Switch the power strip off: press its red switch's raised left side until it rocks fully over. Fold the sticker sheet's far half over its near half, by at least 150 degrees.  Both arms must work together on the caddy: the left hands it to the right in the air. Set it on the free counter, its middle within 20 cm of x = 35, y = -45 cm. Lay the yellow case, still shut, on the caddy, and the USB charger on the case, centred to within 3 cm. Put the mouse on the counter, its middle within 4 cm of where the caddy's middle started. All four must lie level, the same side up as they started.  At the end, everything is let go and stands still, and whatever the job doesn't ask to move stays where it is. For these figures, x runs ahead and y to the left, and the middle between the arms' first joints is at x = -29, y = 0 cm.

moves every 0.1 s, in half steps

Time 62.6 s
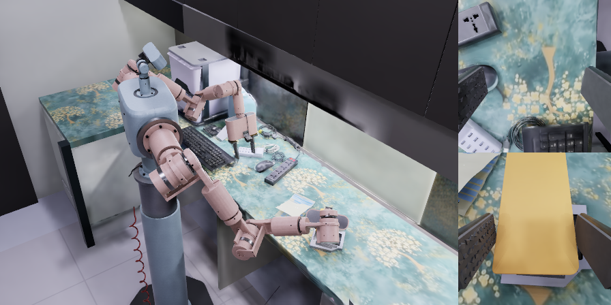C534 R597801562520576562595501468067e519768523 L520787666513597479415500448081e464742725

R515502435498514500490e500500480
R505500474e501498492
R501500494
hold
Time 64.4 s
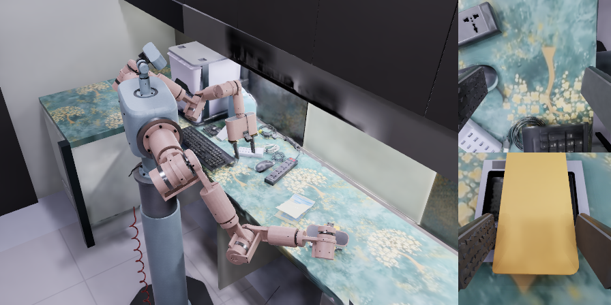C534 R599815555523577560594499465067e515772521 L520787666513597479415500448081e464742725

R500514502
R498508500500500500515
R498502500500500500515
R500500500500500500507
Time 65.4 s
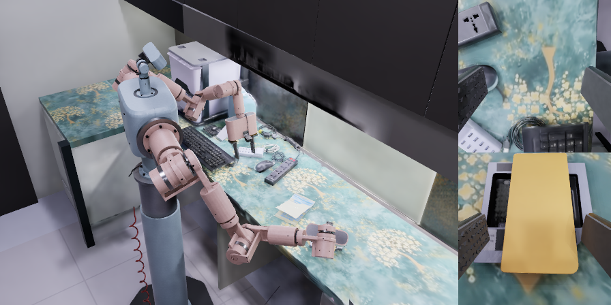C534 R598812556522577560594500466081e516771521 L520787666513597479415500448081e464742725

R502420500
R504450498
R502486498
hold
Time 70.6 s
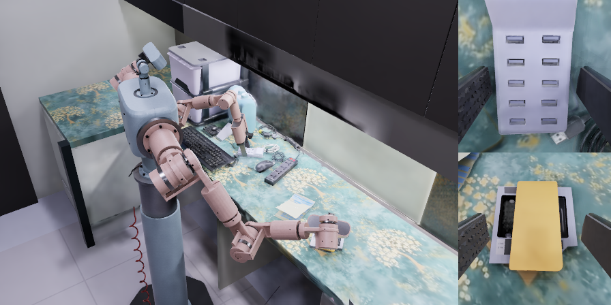C534 R599802556523576560594499466081e519769521 L523820721524597494480499402073e439764742

L498502502502502500473
L500500500500500500473
L500500502500500500489
L500500500500500500488
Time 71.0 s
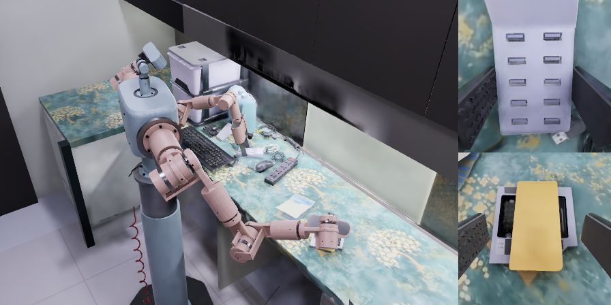C534 R599802556523576560594499466081e519769521 L523820721524597494479500402059e439764742

L500500500500500500488
L500480500
L500460500
L507442491
L510436481
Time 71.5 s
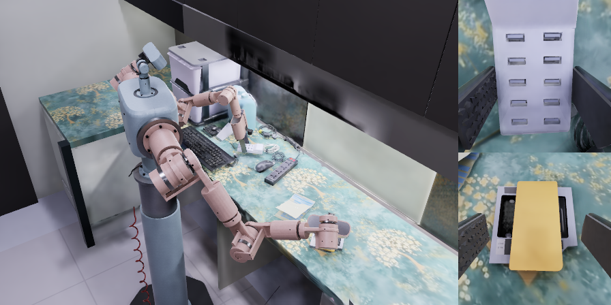C534 R599802556523576560594499466081e519769521 L523812721524597495479500402059e442761742

L516428464
L524420448
L518450464
L507482489
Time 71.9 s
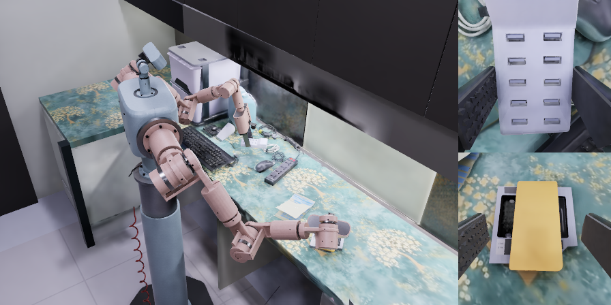C534 R599802556523576560594499466081e519769521 L527800713525597494478500402059e449756738

hold
hold
L504498466500514502490e511492491
L511490383498550502490e536476470
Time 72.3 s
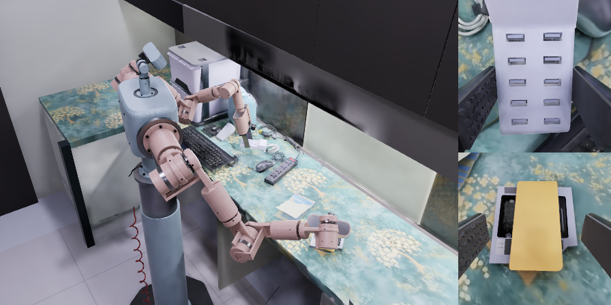C534 R599802556523576560594499466081e519769521 L527801708523597493469500405059e451754736

L506480299498584500490e558458446
L491474261498600498490e568446431
L471476289500592498490e560446432
L473482364500560498490e540460452
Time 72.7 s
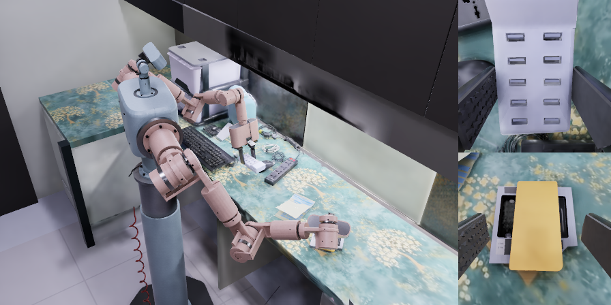C534 R599802556523576560594499466081e519769521 L523796665514597479418500443059e462745725

L488492444500524500490e516482480
L497498488
hold
hold
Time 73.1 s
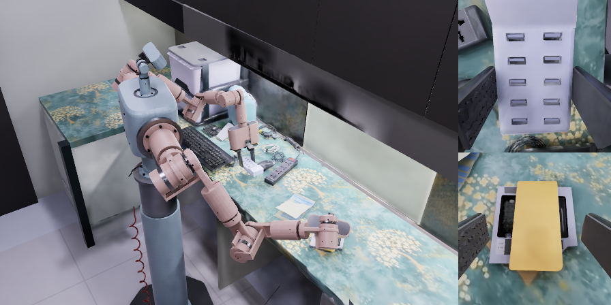C534 R599802556523576560594499466081e519769522 L522796661513597479415500448059e464743723

hold
R494500519502496502500e501498508
R476500574504486504500e503498530
R446494641505472507500e500498558
R413484700507458507500e499494584
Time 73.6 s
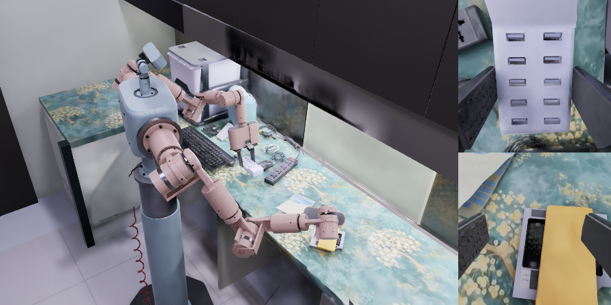C534 R591803575511576564598504479081e519768529 L522796661513597479415500448059e464743723

R385468733508446505500e496486604
R358452744506440503500e493478614
R339440730504440500500e487470613
R328436704500438496500e484466611
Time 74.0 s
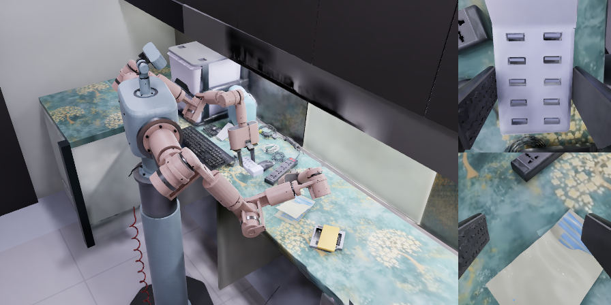C534 R560793622482574565598506521081e517764551 L522796661513597479415500448059e464743723

R334434667499442492500e481462600
R351440630499450490500e480464584
R381454589499462492500e483472562
R428472550499478494500e488482537
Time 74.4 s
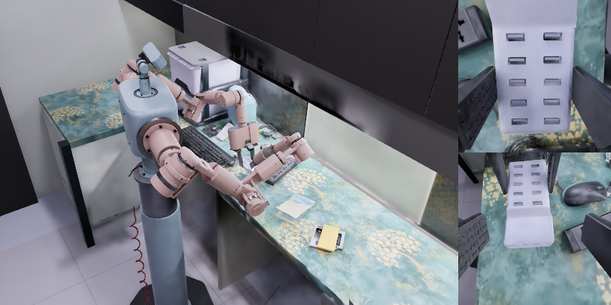C534 R533782646466576556586501551081e513758566 L522796661513597479415500448059e464743723

R471488521500492498500e494492515
R493496505
hold
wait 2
R498524504e494510497
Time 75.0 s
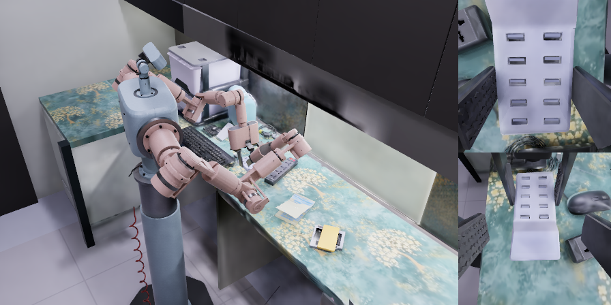C534 R531782648466576555585500553081e512757568 L522796661513597479415500448059e464743723

R495568509e481526490
R493578507500498500500e477530487
R494546501e489516493
R498512500
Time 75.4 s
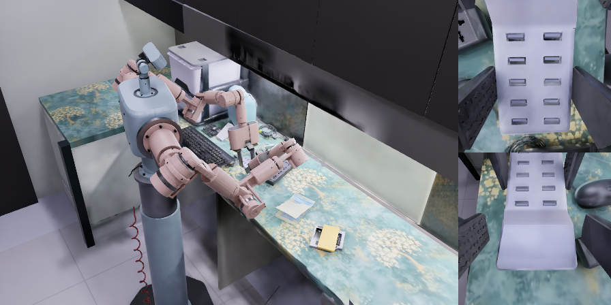C534 R529793649465576555585501553081e509761566 L522796661513597479415500448059e464743723

hold
hold
hold
R500500500500500500465
R500500500500500500465
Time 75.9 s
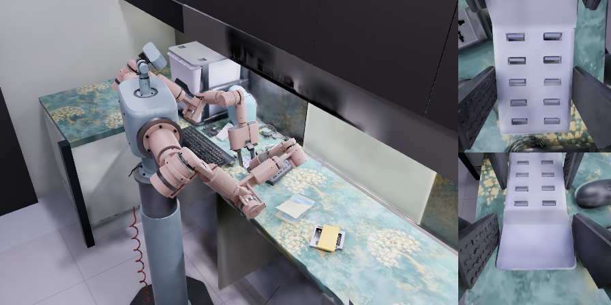C534 R529793649465576555585501553060e509761566 L522796661513597479415500448059e464743723

R500500500500500500485
R500500500500500500489
R500500500500500500489
R500500500500500500489
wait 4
L500500500500500500519
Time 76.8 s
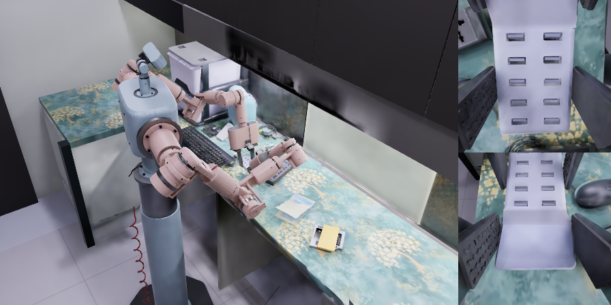C534 R529793649465576555585501553058e509761566 L522796661513597479415500448063e464743723

L500500500500500500519
L500500500500500500508
L500500500
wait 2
L495482509
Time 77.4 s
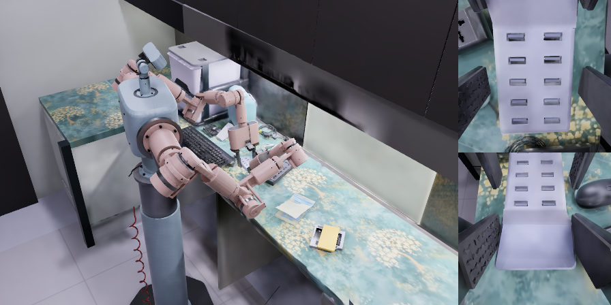C534 R529793649465576555585501553058e509761566 L522795661513597479415500448076e464743723

L490464517
L490456521500500500505
L488454521500500500505e502496504
L493474511e498504498
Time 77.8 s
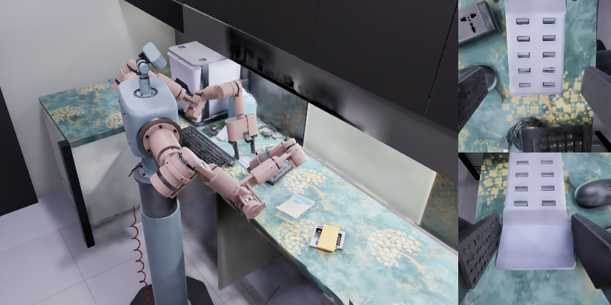C534 R529793649465576555585501553058e509761566 L520787666513597479415500448081e465741725

L498494502
hold
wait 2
R509502495500502500490e502500498
R534504484500510500490e505502492
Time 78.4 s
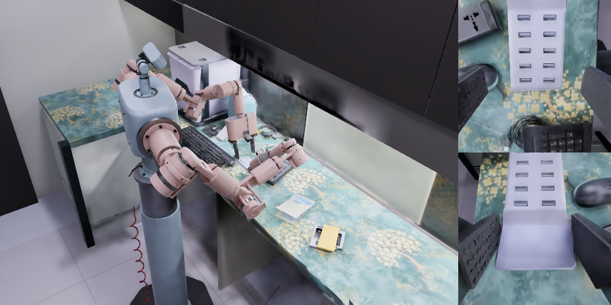C534 R531793649466576555585501552058e510761565 L520787666513597479415500447081e465741725

R567506463502518502490e510504483
R597508440502526502490e515506474
R618512417502534502490e518508466
R635516390502540502490e521510458
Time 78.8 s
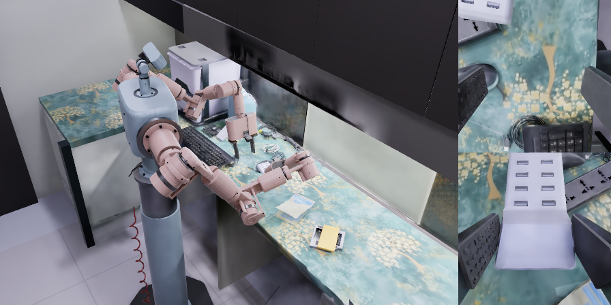C534 R553795635477575562594501533058e513763560 L520787666513597479415500447081e465741725

R642520365500544500490e521512452
R638522346500548500490e522510448
R630524329500548502490e522510444
R617524314498548502490e523506440
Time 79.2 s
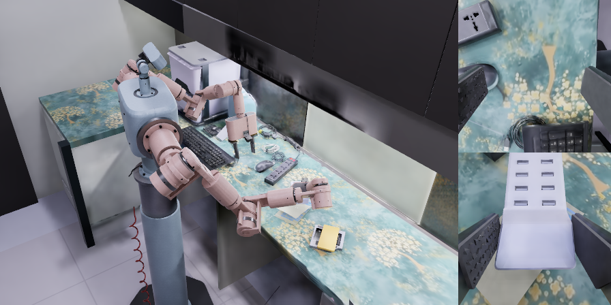C534 R581799602499575566600501500058e517765549 L520787666513597479415500447081e465741725

R597520314498546500490e518506444
R576518321498542500490e514506447
R559516334498538500490e514504449
R540510362496530500490e511502457
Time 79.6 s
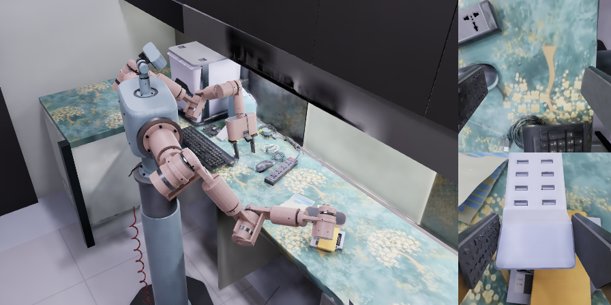C534 R596803567518576563596501472058e521765539 L520787666513597479415500447081e465741725

R526506392498524500490e508500467
R513504437500514500490e504500480
R505502474e501500492
R501500494
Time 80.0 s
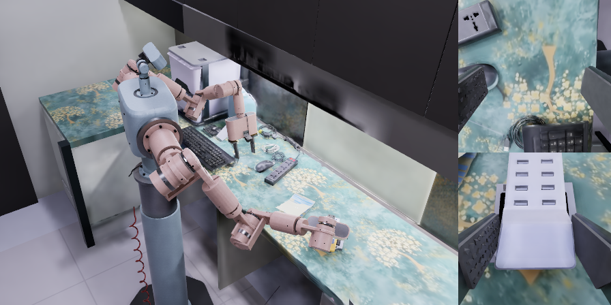C534 R598804555523576560593501463058e521766535 L520787666513597479415500447081e465741725

hold
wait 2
R500512500
R498524500
R500526500
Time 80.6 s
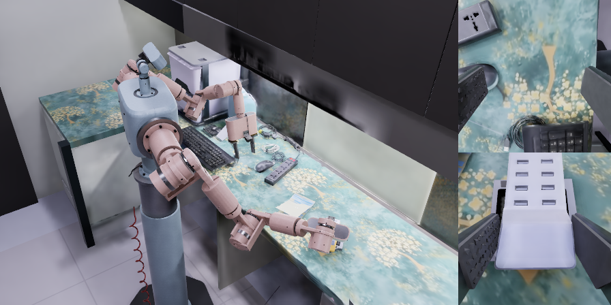C534 R599805555523576560593500463058e521766535 L520787666513597479415500447081e465741725

R500524500
R500520502
R500518502498500500490
R500514500
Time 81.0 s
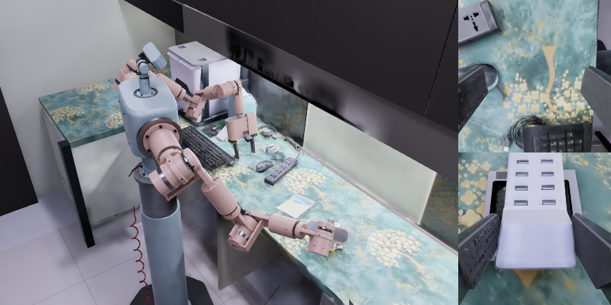C534 R599810555524577560593500463058e519768535 L520787666513597479415500447081e465741725

R498510500
R498506502500500502518
R500502502500500500518e497504490
R500500500500500500508e497504490
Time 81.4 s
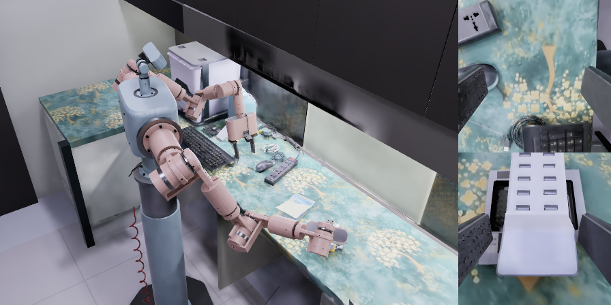C534 R598811556523576560593500464075e519768534 L520787666513597479415500447081e465741725

hold
hold
hold
R500486500
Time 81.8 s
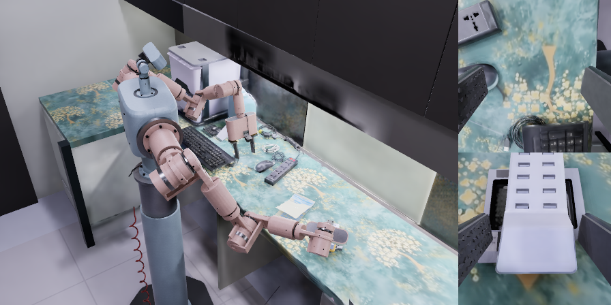C534 R598811555523577560593500464075e519768534 L520787666513597479415500447081e465741725

R500472500
R502456500
R502446500
R502432500500500498507
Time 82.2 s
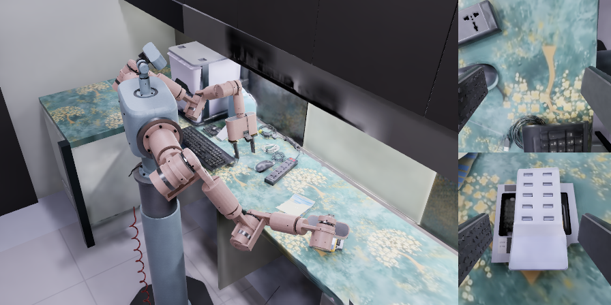C534 R598802556523577560593501464077e521766534 L520787666513597479415500447081e465741725

R502424500500500498507
R502454500
R502484500
hold
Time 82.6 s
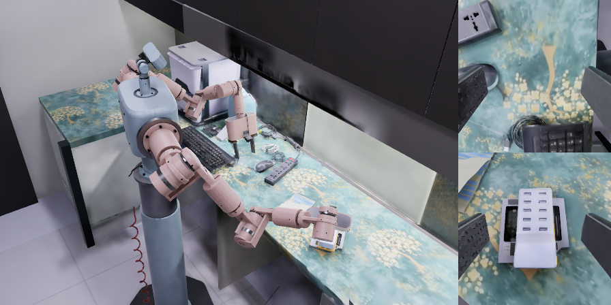C534 R599793556524576560593499464081e524763534 L520787666513597479415500447081e465741725

hold
L502500500500498500500e500500500
L504502500500492500500e500500498
L510508503502484502500e502498496
L513512506502476504500e505496494
L517514508501468506500e505494494
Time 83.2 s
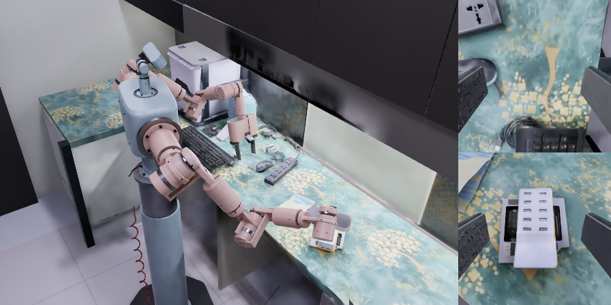C534 R599793556524576560593499463081e524763534 L521789667513597481423498436081e465741724

L521516512501462506500e505494494
L525520515501458506500e505492492
L526522515504454504500e507492491
L528524517504450504500e507490491
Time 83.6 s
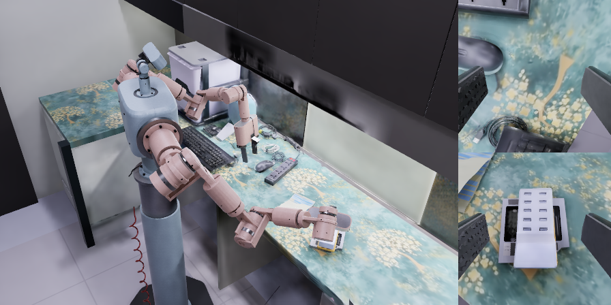C534 R599793556524576560593499463081e524763534 L527793670514598487449496414081e466739722

L528524521504448504500e507490489
L529524525504446504500e507490489
L531524526504444502500e507490489
L531524530504444500500e507490489
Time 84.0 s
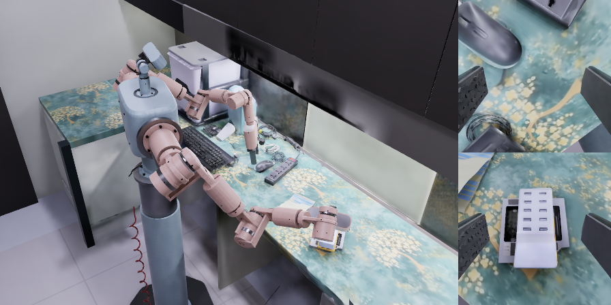C534 R599793556524576560593499463081e524763534 L533798675515599495489497401081e468737720

L529522529504446498500e507490491
L527522531504446496500e507490489
L526520533504448496500e507490489
L524518533504450496500e508488487
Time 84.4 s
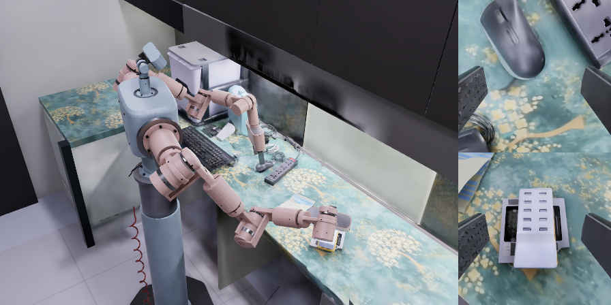C534 R599793556524576560593499463081e524763534 L539803682517599505530499405081e469735718

L522514533505454494500e508488487
L521512530505458494500e505490489
L519510528505464494500e505490489
L517508524503468494500e505492491
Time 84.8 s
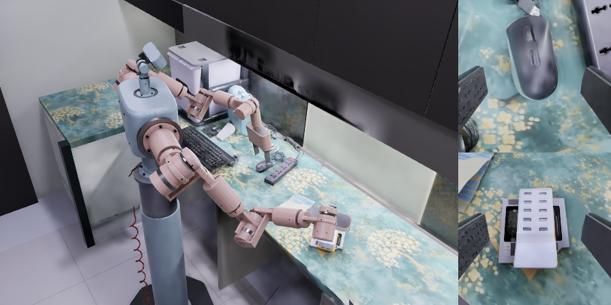C534 R599793556524576560593499463081e524763534 L543806689518598512557500418081e470734716

L512506519502474496500e503494494
L508504515502482496500e503496494
L505500507500490498500e500498498
L502500504e500498500
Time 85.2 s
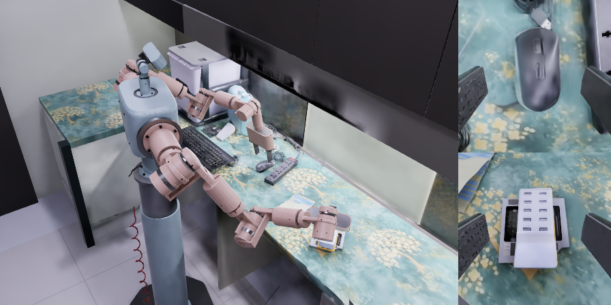C534 R599793556524576560593499463081e524763534 L544806691518597516566500425081e470733715

hold
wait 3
L504512498500498498500
L506522499500496498500
L504524498502496500500
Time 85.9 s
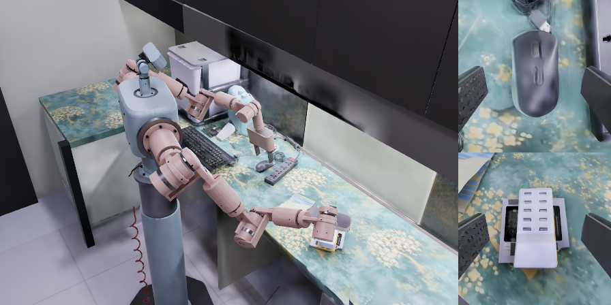C534 R599793556524576560593499463081e524763534 L545809691519597516568499427081e470734714

L504522496502496500500e494526465
L502514496e491530469
L497516494
L498516498
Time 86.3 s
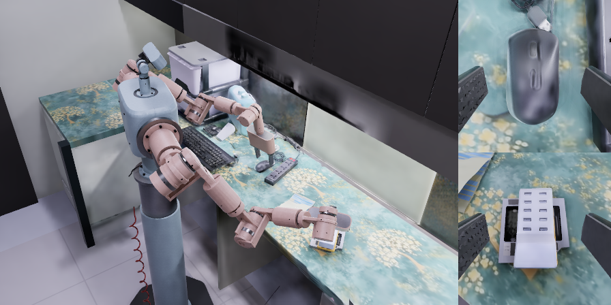C534 R599793556524576560593499463081e524763534 L546812691518597517569499428081e469738710

L498518500
L500516500
L500514500e493516487
L498512500e494516485
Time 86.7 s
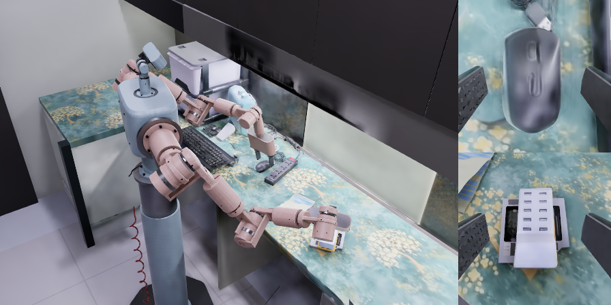C534 R599793556524576560593499463081e524763534 L547815691519597517569499428081e468739709

L496512498
L498512500
L500510500
L500508500
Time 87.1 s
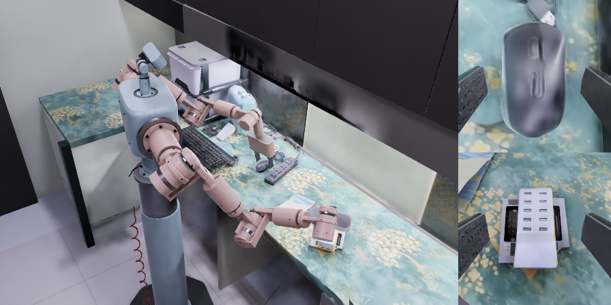C534 R599793556524576560593499463081e524763534 L546817691518597517569499428081e468741708

L500508500
L500508500
L498506500
L498506500
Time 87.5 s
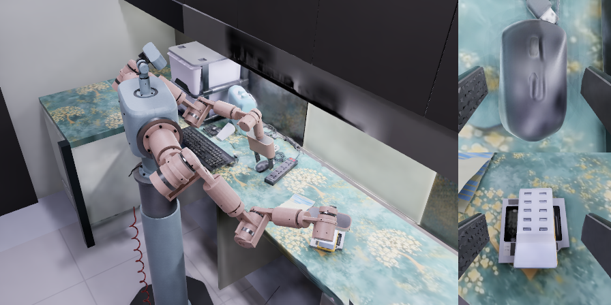C534 R599793556524576560593499463081e524763534 L546818691518597517569499428081e467741708

L500506500
L500506500
L500504500
L500504500
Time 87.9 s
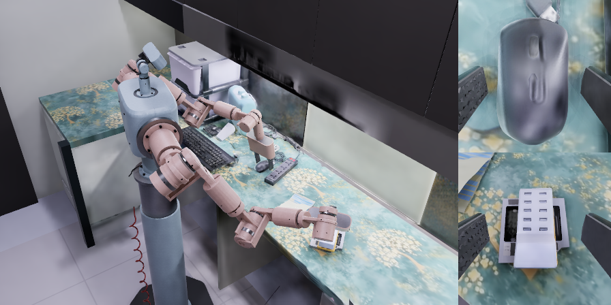C534 R599793556524576560593499463081e524763534 L546819691518597517570499428081e467741707

L500506500
L498506500
L498506500
L500506500e497508490
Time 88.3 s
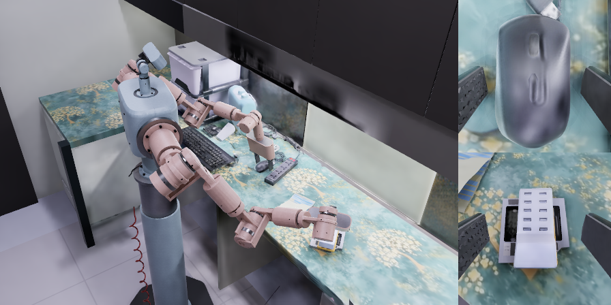C534 R599793556524576560593499463081e524763534 L546820691518597517569499428081e467742707

L500504500e497506490
L498504498
hold
hold
hold
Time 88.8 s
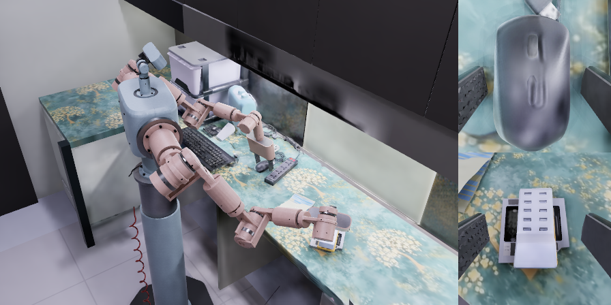C534 R599793556524576560593499463081e524763534 L546821691519597517569499428081e467743706

L500500500500500500465
L500500500500500500465
L500500500500500500486
L500500500500500500490
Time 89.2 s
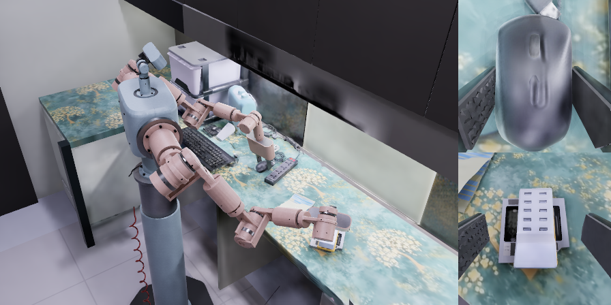C534 R599793556524576560593499463081e524763534 L546821691519597517569499428057e467743706

L500500500500500500490
L500500500500500500490
L500480500
L500460500
L489454493
L477454485
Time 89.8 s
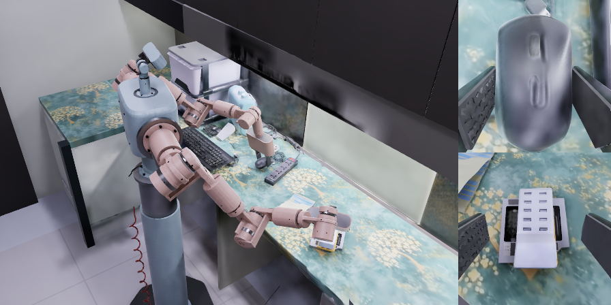C534 R599793556524576560593499463081e524763534 L545813689519597517569499427057e467742707

L479472486
L485488490
L487494490
L489494493
